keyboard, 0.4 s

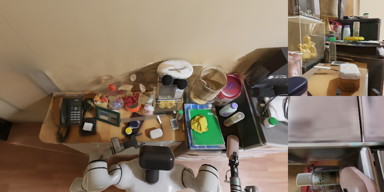R 582 1115 88, 21 13 97, -3 99 -13, 48. L -20 1156 197, 91 18 38, 39 0 -92, 64. Camera 1190, 0 91 42, 100 0 0

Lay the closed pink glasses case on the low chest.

R> a1 z16 L> x1
